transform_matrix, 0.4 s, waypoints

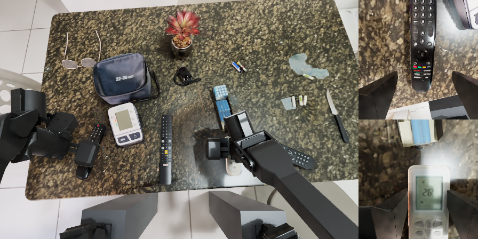R 267 -162 24, 24 0 -97, 0 -100 0, 38. L 242 308 103, -2 0 -100, -22 -98 1, 65. Camera 178 -3 655, 28 2 -96, 0 -100 -2
right matrix: 0.970 -0.001 0.244 0.267 -0.001 -1.000 -0.002 -0.162 0.244 0.002 -0.970 0.024; gripper: 0.038
left matrix: 0.976 -0.216 -0.016 0.242 -0.216 -0.976 -0.004 0.308 -0.015 0.007 -1.000 0.103; gripper: 0.065

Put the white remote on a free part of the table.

right gripper: 0.049
left matrix: 0.977 -0.213 -0.015 0.243 -0.213 -0.977 0.001 0.309 -0.015 0.002 -1.000 0.076; gripper: 0.066
